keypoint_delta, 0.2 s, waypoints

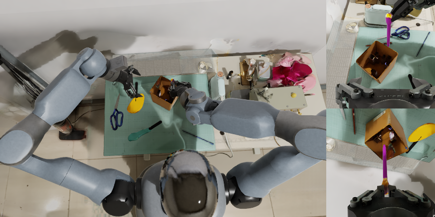R 31 954 414, -28 70 65, -92 -2 -38, 9. L -109 983 408, 49 87 6, 12 0 -99, 103. Camera 1267, -1 96 29, 100 1 0

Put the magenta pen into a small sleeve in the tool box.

R499554496494502495510502501 L499501499502499501502498501
